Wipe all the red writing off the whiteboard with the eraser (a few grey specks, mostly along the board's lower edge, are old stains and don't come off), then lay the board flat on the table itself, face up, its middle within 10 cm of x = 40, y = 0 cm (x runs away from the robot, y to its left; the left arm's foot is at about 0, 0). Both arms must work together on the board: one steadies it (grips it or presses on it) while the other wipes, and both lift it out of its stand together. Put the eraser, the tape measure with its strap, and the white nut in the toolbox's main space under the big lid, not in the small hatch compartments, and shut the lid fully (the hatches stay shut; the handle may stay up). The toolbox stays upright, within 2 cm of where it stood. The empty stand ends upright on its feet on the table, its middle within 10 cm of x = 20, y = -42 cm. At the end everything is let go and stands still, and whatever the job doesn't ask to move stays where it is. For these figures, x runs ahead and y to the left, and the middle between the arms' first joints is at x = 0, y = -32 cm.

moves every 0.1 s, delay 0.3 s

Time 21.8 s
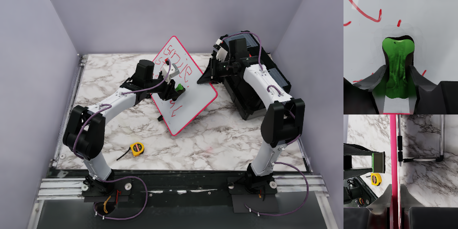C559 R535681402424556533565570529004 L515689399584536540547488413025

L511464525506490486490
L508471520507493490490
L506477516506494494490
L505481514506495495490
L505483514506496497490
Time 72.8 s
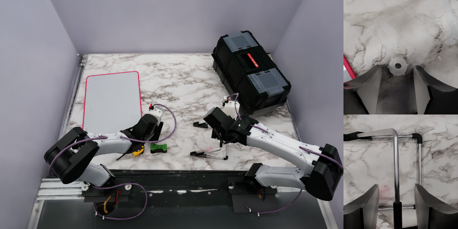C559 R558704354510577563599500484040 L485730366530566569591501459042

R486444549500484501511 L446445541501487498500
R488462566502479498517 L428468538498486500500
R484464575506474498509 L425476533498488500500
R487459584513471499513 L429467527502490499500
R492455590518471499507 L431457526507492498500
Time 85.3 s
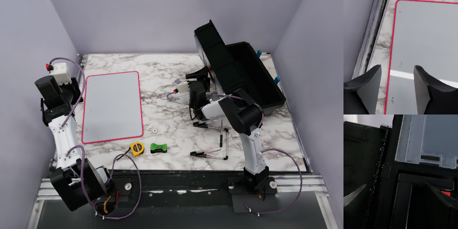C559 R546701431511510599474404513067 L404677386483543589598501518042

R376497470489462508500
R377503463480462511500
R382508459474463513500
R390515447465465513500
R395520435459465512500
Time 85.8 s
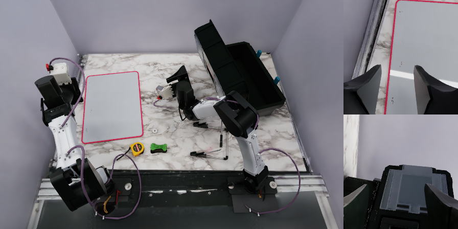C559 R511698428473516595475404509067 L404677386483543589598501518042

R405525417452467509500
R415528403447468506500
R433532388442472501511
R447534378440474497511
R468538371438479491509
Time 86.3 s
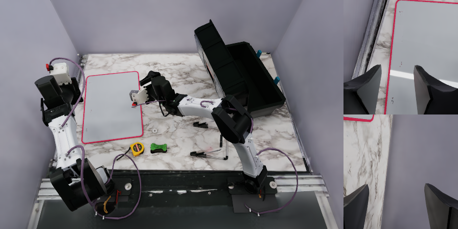C559 R475697411437540567486409540067 L404677386483543589598501518042

R483541367438482486500
R500545374442486481500
R511546381447489477500
R520543398455492477500
R522536412462493478500
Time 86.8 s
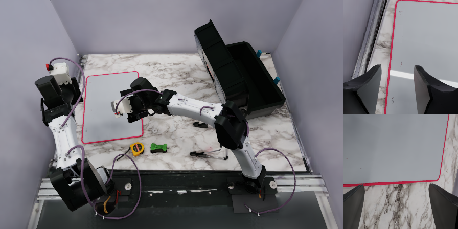C559 R459700375427566518473448581078 L404677386483543589598501518042

R520526431471494483500
R515518446478495487500
R510511459485495491500
R505507466489494494500
R502505471492493496500
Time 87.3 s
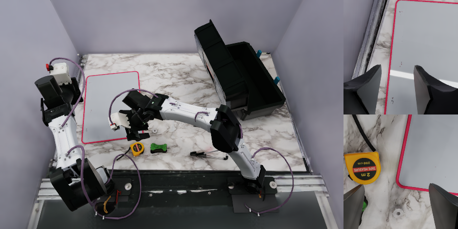C559 R465711352443581488465489593078 L404677386483543589598501518042

R500505473493493498500
R500505474494493498500
R500506474494493498500
R500506477495494498500
R501505484497495498500
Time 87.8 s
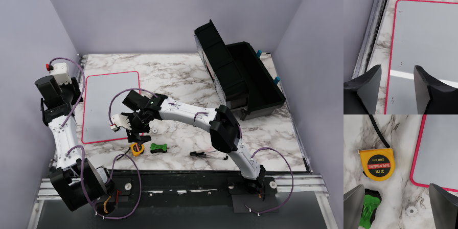C559 R466711350445582484465495594078 L404677386483543589598501518042

R502504493498498499500
R503503500
R502502503
R502502503
R502502503
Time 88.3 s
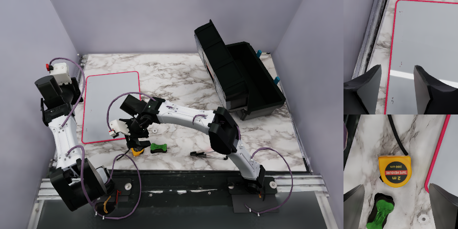C559 R466712343447582477460500592078 L404677386483543589598501518042

R502502503
R501501503
R500499504
R499498503
R499498503
R499498502
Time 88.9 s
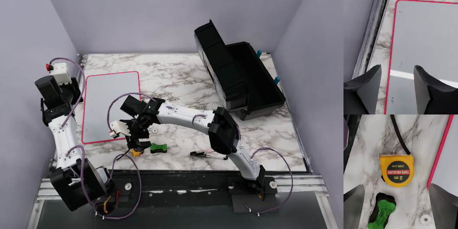C559 R466713343448582476460501592078 L404677386483543589598501518042

R499498502
R499498501
R500498501
R500498501
R500498501
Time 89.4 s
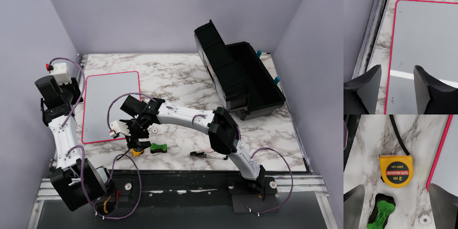C559 R466713343447582476460501592078 L404677386483543589598501518042

R500510500
R499521499
R499534499
R496538500
R493535502
R492533503
R493528503
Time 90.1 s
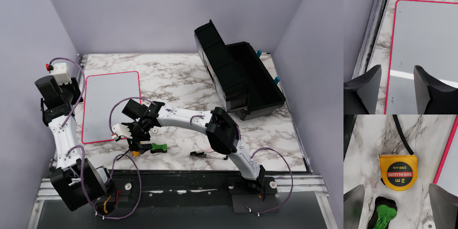C559 R467721342449582476460502592078 L404677386483543589598501518042

R495524503
R497517502
R498512502
R499510501
R500510500
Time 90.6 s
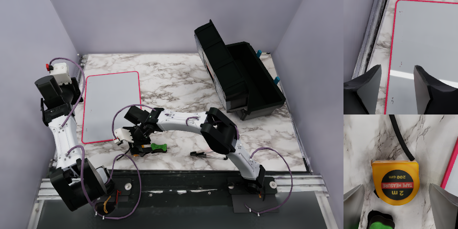C559 R466728343446581477460500592078 L404677386483543589598501518042

R500510500
R501509500
R501507500
R501503501
hold
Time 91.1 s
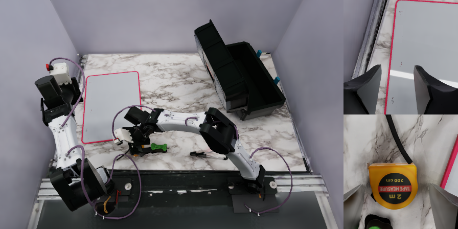C559 R466730343446581477460500592078 L404677386483543589598501518042

R500498500
R500498500
R500498500
R500498500
R500498500
R500498500
R500498500
hold
R500498500500499500460
R499498500500499500460
R500498500500499500460
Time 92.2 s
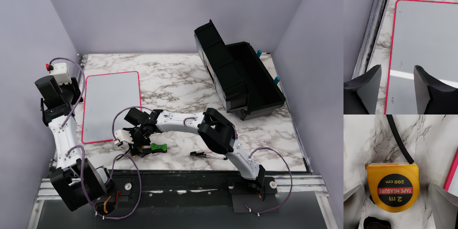C559 R466731343447582477461500592078 L404677386483543589598501518042

R500498500500500500460
R500498500500500500460
R500498500500500500460
hold
hold
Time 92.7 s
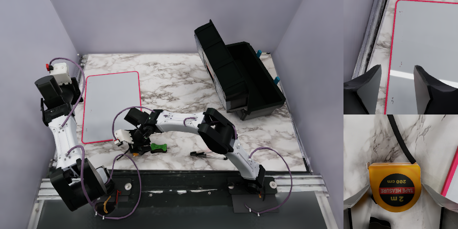C559 R466731343447582477461500592056 L404677386483543589598501518042

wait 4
R499484501
R499470502
R495448524504505507490
R492431545507510514490
R497424567510515519490
R502415584513520522490
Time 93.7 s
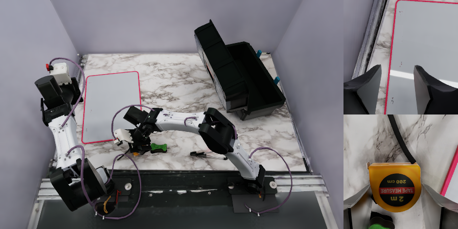C559 R466727343449582477461501592056 L404677386483543589598501518042

R508413589515522523490
R509415588516522523490
R514417584516522523490
R519419583516522522490
R528417581517522522490
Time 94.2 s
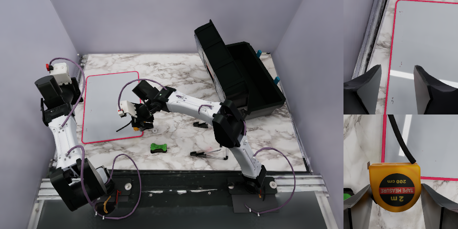C559 R470706371433574498483486598056 L404677386483543589598501518042

R533413580518523522490
R539409577520523522490
R543406574521523521490
R548405569522522521490
R553405565522522520490
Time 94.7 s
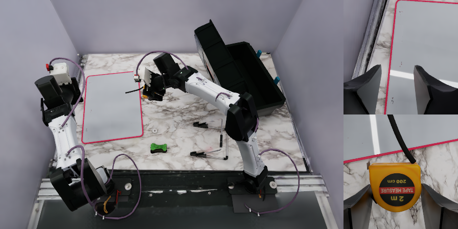C559 R484688400426562527513473596056 L404677386483543589598501518042

R559405559522522519490
R563404555523522519490
R568403549524522518490
R572404544524522517490
R577405538524523516490
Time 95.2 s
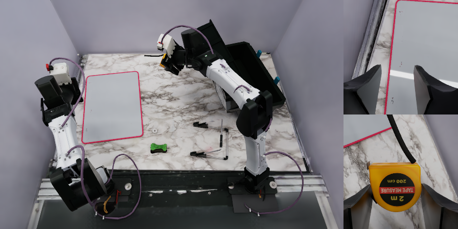C559 R506668425430545556542463583056 L404677386483543589598501518042

R581407534524523515490
R586415529523524514490
R590422526521525513490
R593441523517525511490
R594458521513525509490
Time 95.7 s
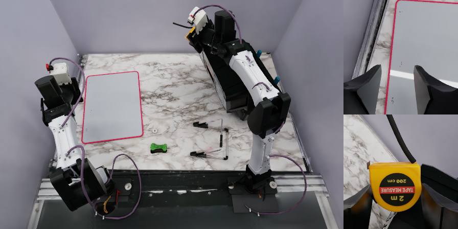C559 R536648441445528579567457561056 L404677386483543589598501518042

R588487519505523508490
R581511517499521507490
R566539513492518506490
R555564511485515506490
R543583507480513506490
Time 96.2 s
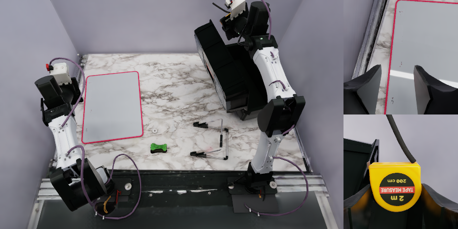C559 R572643450471522593584460536056 L404677386483543589598501518042

R538596504477511507490
R532607497473510508490
R529610491472509508490
R523606484472509508490
R518602478473508508490
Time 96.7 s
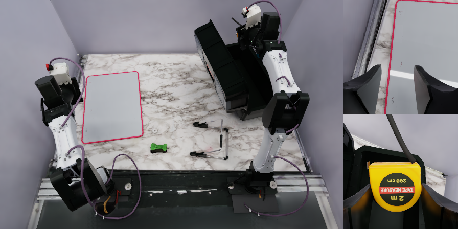C559 R590670450483544588591473531056 L404677386483543589598501518042

R513593474475507507490
R510586472477506507490
R507575474480506506490
R505566477483505505490
R503555484488504504490
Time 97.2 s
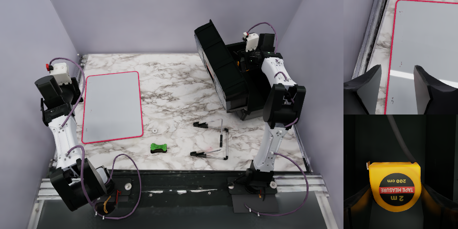C559 R598706440487572568595491529056 L404677386483543589598501518042

R501549489493503503490
R501538495496502503490
R501529500
R502518506502502501490
R501511506504502501490
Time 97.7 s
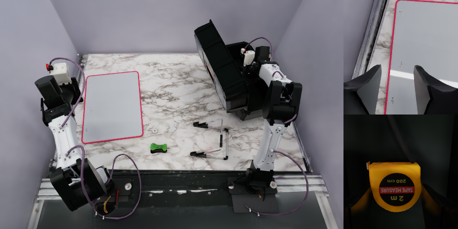C559 R599724432486583554596499526056 L404677386483543589598501518042

R501509506503501501490
R500509504503501501490
R501508505503501501490
R501508505503501501490
R500507504
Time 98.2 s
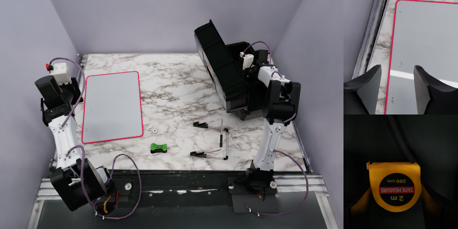C559 R599727432486583554597499526056 L404677386483543589598501518042

R500505504
R500503503
R500502501
hold
hold
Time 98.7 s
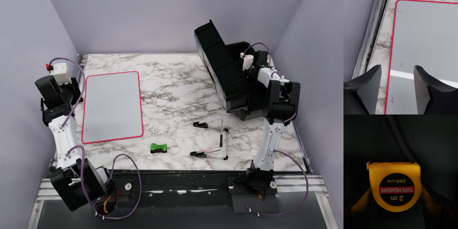C559 R600728433486582556597499525056 L404677386483543589598501518042

hold
hold
R499500499499500500514
R499500499499500500513
R499500499499500500512
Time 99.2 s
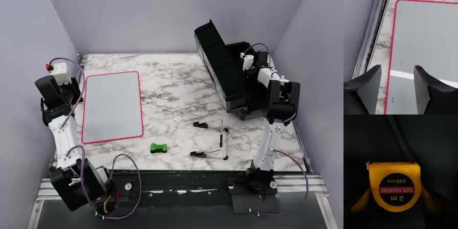C559 R600729433486581557597499525056 L404677386483543589598501518042

hold
hold
hold
hold
hold
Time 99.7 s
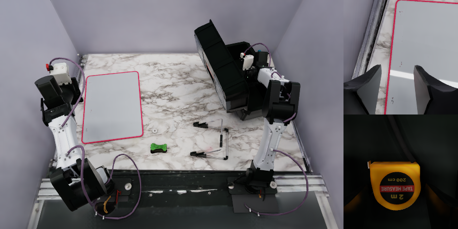C559 R600729433486581557597499525068 L404677386483543589598501518042

hold
R500485501
R500471503502500500500
R499445514509500499500
R497423525518499498500
R494400533526499497500
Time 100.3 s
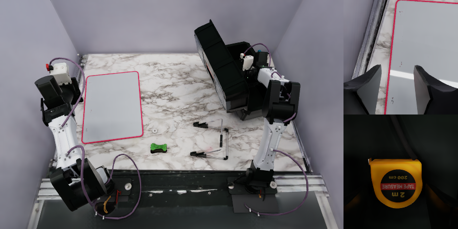C559 R599728432486583554597500525068 L404677386483543589598501518042

R492382537532499496500
R486368536536498495500
R481364534539498495500
R476366526539499495500
R474368520538500496500
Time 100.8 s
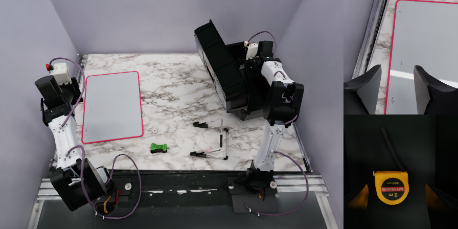C559 R599705442487571570597494525068 L404677386483543589598501518042

R469368512537500497500
R465366505538500498500
R455371495536498501500
R446375487535496503500
R432392480529492505500
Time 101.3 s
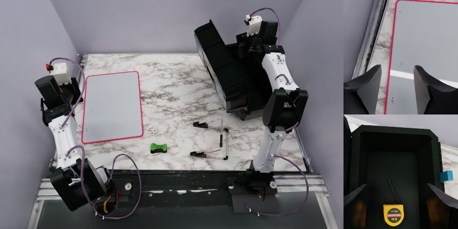C559 R588669450484543589595482525068 L404677386483543589598501518042

R422409475525490506500
R414437471517487507500
R411458468511486507500
R414479466504486506500
R418494464500487505500
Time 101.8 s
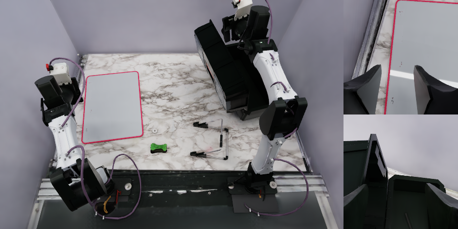C559 R560643445469520593592480534068 L404677386483543589598501518042

R423510461496488503500
R427525459492488501500
R434539456488489498485
R438546455486490497485
R444555453485491494484
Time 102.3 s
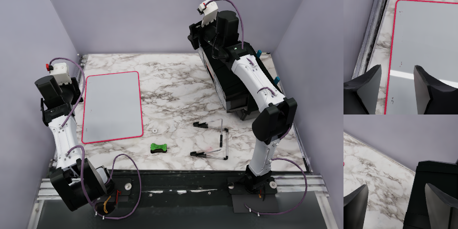C559 R524647432448522582582486556068 L404677386483543589598501518042

R448563452483492492494
R453571449482492489500
R457576447482493488500
R464579443482493486500
R468578439482493485500
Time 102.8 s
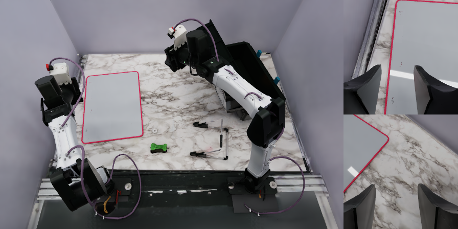C559 R500666412437541566570494571049 L404677386483543589598501518042

R475573437484493484500
R479570435485493483500
R487564438487494483500
R493558443489495484500
R500547454492496486500
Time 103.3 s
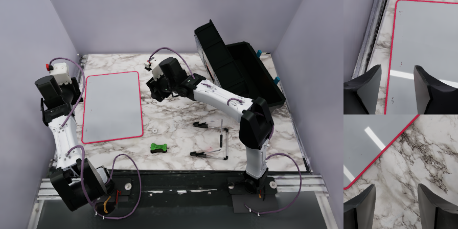C559 R486693388438565544558500581049 L404677386483543589598501518042

R503539462494498487500
R504527474497499490500
R504521482498500492500
R506515489499500494500
R506511495500501496500
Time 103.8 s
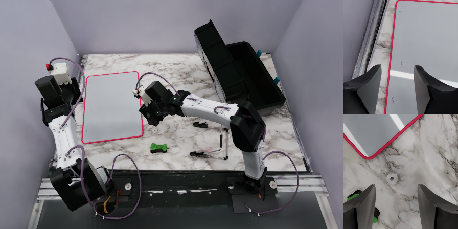C559 R483709369446579530551503586049 L404677386483543589598501518042

R505509497501501497500
R505508498501501497500
R504507498502501497500
R503506499502501498500
R503505499
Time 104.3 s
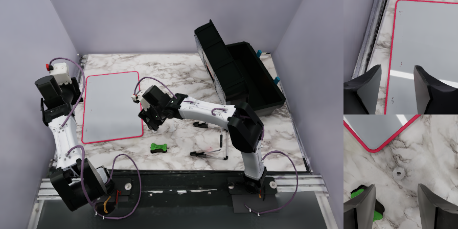C559 R483711367448581528551503586049 L404677386483543589598501518042

R500502499
R498498501
R497496502
R497496502
R498497501
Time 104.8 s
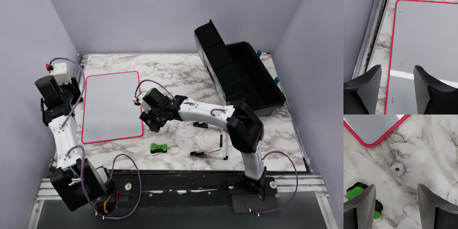C559 R485714366451583529552501586049 L404677386483543589598501518042

R499497500
R499498500
R500498500
hold
hold
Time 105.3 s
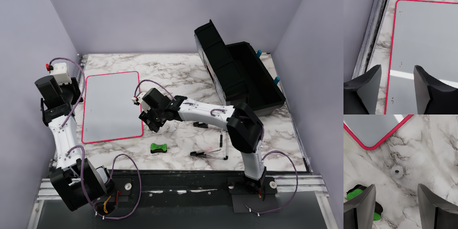C559 R484713367451582530552500585049 L404677386483543589598501518042

R500510499
R500521500
R500534500
R498540501
R496539502
R495538503
R495528503
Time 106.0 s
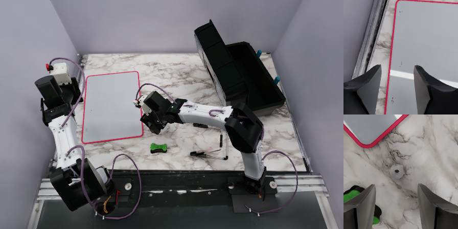C559 R486720366451582530552500585049 L404677386483543589598501518042

R494519504
R495511503
R497508502
R499508501
R501509500
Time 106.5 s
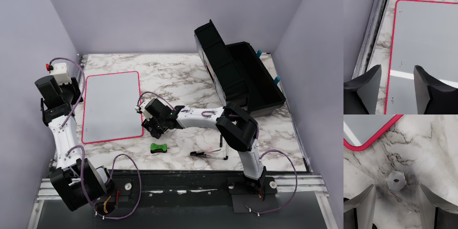C559 R485729366450581530552500585049 L404677386483543589598501518042

R501509500
R501509499
R501509499
R501507499
R501503500
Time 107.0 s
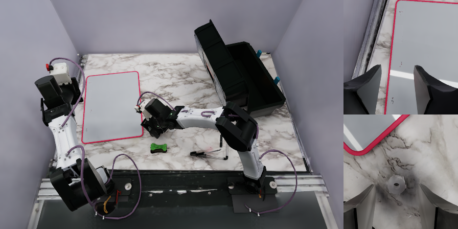C559 R484729367449581530552500585049 L404677386483543589598501518042

hold
hold
hold
R500499501500500500460
R500499501500500500460
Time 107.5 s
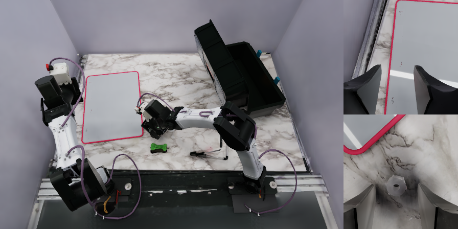C559 R485731366451582530552500585049 L404677386483543589598501518042

R500499501500500500463
R500499501500500500478
R500499501500500500478
R500499501500500500478
hold
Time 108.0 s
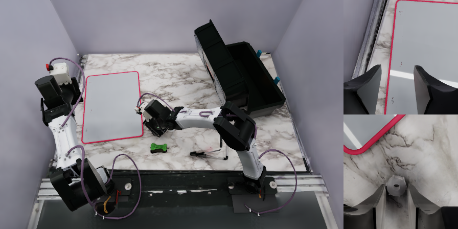C559 R485731366451582530552500585023 L404677386483543589598501518042

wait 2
R500485502
R500470503
R500448521504503505490
R498428540509505512490
R504412560514508518490
R509401572518509521490
R514396573521509521490
R516394570523508521490
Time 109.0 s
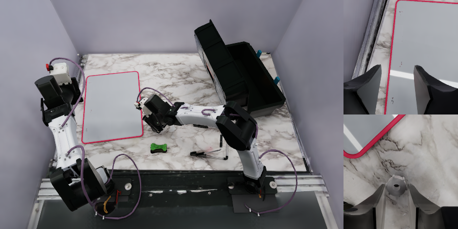C559 R485722374449579534556500583023 L404677386483543589598501518042

R521395565524507520490
R526394562525506519490
R534391559526507518490
R539388555527507517490
R545387549528508516490
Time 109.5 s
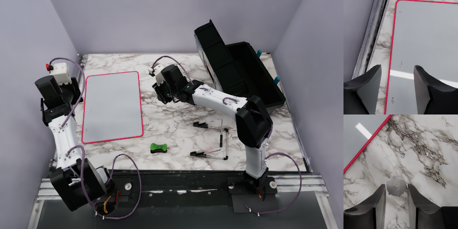C559 R495695401443560556568496573023 L404677386483543589598501518042

R550387544529508515490
R558390539529509512490
R563393535529510510490
R571398531528512507490
R576403526527512505490
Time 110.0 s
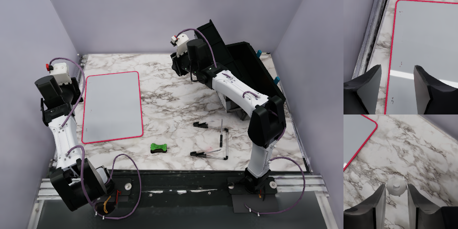C559 R513668422446536576579490560023 L404677386483543589598501518042

R583414521525514502490
R588422518523515500490
R591442515517515497490
R592458513513516495490
R585487510505514494490
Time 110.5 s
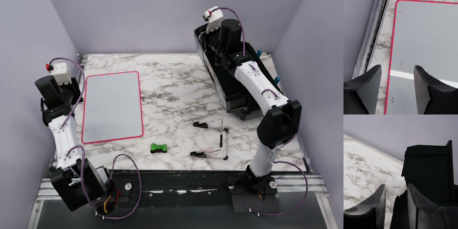C559 R545647437463517591590482540023 L404677386483543589598501518042

R578510508498512493490
R563537503490508494490
R554564500483506494490
R543589496475503496490
R536602493471501498490
